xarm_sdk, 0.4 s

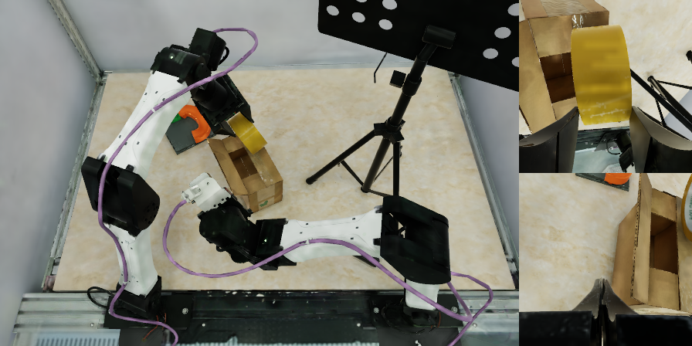R 220 129 144, 83 41 -37, 53 -79 32, 0. L 376 87 223, 27 -32 -91, 44 -80 42, 46. Camera -158 16 950, 48 3 -87, 0 -100 -3
right.set_servo_cartesian([219.7, 128.8, 143.6, 138.9, -61.0, 71.3])
right.set_gripper_position(0)
left.set_servo_cartesian([376.2, 87.4, 223.1, 155.4, -4.2, 30.9])
left.set_gripper_position(439)

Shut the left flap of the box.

right.set_servo_cartesian([224.5, 123.6, 138.7, 136.8, -59.4, 72.7])
left.set_servo_cartesian([380.5, 86.0, 211.7, 156.6, -3.2, 31.9])
left.set_gripper_position(0)
